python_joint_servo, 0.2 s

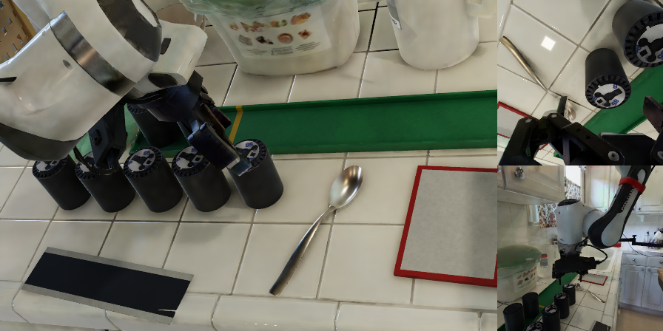R joints 40 28 -18 -124 -17 152 95, 545 164 106, 14 -26 -96, 84 55 -3, 88. Camera 0 -202 708, 60 39 -70, 24 -92 -31
arm.servo_j([0.692, 0.495, -0.320, -2.164, -0.291, 2.651, 1.656])
arm.gripper.move(0.088)

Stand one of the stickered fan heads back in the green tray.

arm.servo_j([0.751, 0.517, -0.375, -2.149, -0.327, 2.658, 1.755])
